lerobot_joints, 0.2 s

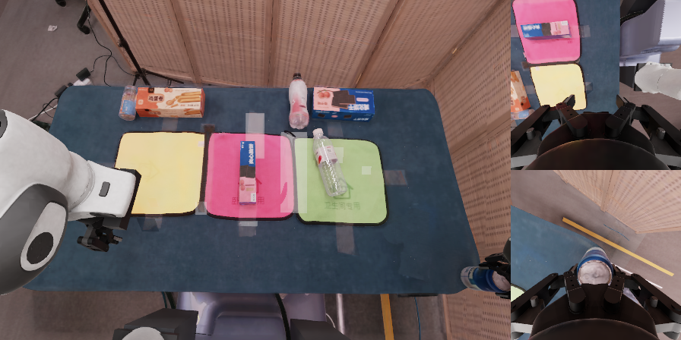R joints -27 13 -28 -141 14 151 -50, 265 -651 81, 1 1 -100, -88 -47 -1, 61. L joints -1 -40 0 -154 0 112 45, 320 249 296, -5 1 -100, -100 1 5, 85. Camera 241 -27 842, 34 3 -94, 8 -100 0
{"right_j1.pos": -27.4, "right_j2.pos": 13.0, "right_j3.pos": -28.3, "right_j4.pos": -140.8, "right_j5.pos": 14.0, "right_j6.pos": 151.4, "right_j7.pos": -50.1, "right_grip.pos": 72, "left_j1.pos": -0.5, "left_j2.pos": -40.0, "left_j3.pos": 0.0, "left_j4.pos": -154.4, "left_j5.pos": 0.3, "left_j6.pos": 111.8, "left_j7.pos": 45.4, "left_grip.pos": 100}

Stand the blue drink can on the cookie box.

{"right_j1.pos": -27.3, "right_j2.pos": 13.9, "right_j3.pos": -28.3, "right_j4.pos": -140.4, "right_j5.pos": 13.8, "right_j6.pos": 152.1, "right_j7.pos": -49.8, "right_grip.pos": 24, "left_j1.pos": -0.5, "left_j2.pos": -40.0, "left_j3.pos": 0.0, "left_j4.pos": -154.4, "left_j5.pos": 0.3, "left_j6.pos": 111.8, "left_j7.pos": 45.4, "left_grip.pos": 100}
